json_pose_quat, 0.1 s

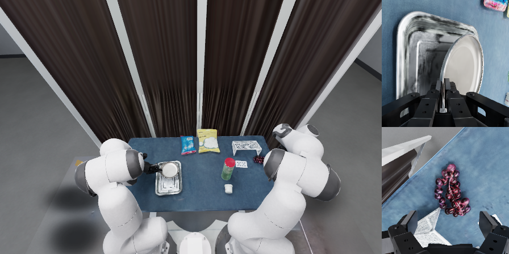R 517 -554 162, 17 18 -97, -77 63 -2, 74. L 434 263 65, 14 -68 -72, 15 -70 70, 3. Camera -105 2 1150, 66 3 -75, 1 -100 -3
{"right": {"position": [0.517, -0.554, 0.162], "rotation": [0.118, -0.425, 0.896, 0.044], "gripper": 0.074}, "left": {"position": [0.434, 0.263, 0.065], "rotation": [0.373, 0.922, 0.098, 0.039], "gripper": 0.003}}

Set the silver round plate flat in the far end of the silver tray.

{"right": {"position": [0.521, -0.553, 0.097], "rotation": [0.080, -0.364, 0.928, 0.033], "gripper": 0.077}, "left": {"position": [0.437, 0.268, 0.060], "rotation": [0.374, 0.923, 0.088, 0.035], "gripper": 0.000}}
